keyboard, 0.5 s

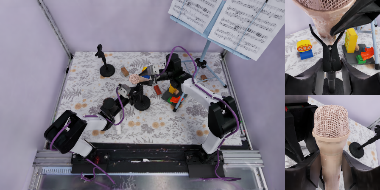R -28 717 505, -99 12 -9, -14 -45 88, 35. L -35 789 491, 68 -13 72, 73 -1 -68, 28. Camera 989, -1 87 50, 100 1 0

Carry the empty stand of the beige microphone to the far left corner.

R> a14 r81 s24 k2 q1 l1 x35 L> d2 f2 s1 x28
